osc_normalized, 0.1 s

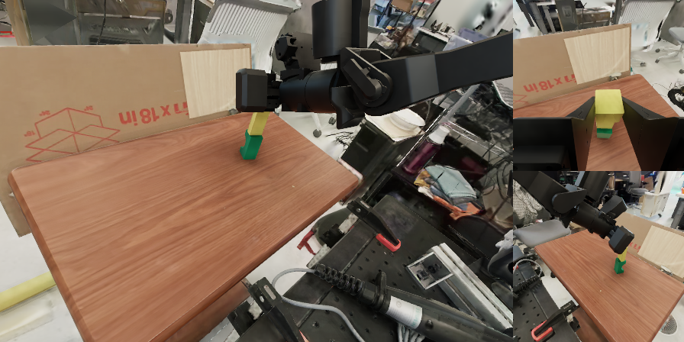R 602 -67 153, 81 -26 -53, -30 -95 1, 24. Camera 313 308 367, 43 -64 -64, -64 -71 28

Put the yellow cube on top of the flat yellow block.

[0.002, -0.001, 0.001, 0.000, 0.000, 0.000, 1.00]
